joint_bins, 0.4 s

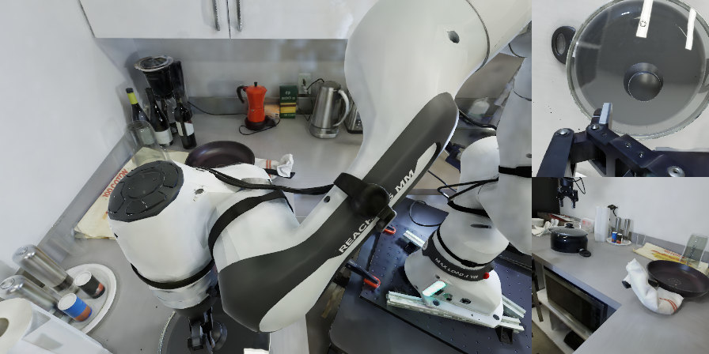R joints 22 15 26 -118 -10 131 12, 398 424 263, 0 -1 -100, -66 75 0, 89. Camera 225 505 760, 38 -63 -68, -86 -52 0

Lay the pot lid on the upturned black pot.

128 128 128 128 128 128 128 255
